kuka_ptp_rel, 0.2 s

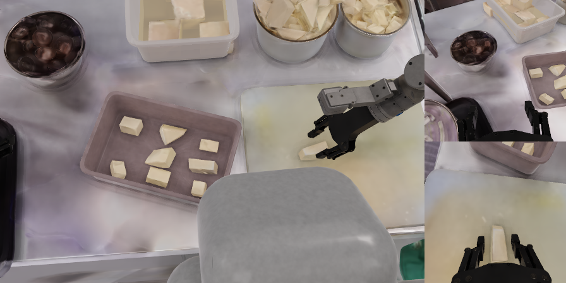R joints 77 61 -99 -90 37 2 61, 374 -155 81, -13 63 -77, 98 20 0, 40. L joints 24 43 -57 -118 -15 58 -71, 360 439 233, 76 -31 -57, -37 -93 1, 72. Camera -32 81 1051, 40 -2 -92, -6 -100 0

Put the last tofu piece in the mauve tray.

R: PTP_REL {A1 -0.06, A2 -0.10, A3 -0.03, A4 0.06, A5 0.00, A6 0.02, A7 -0.02}
R: GRIP(39.9)
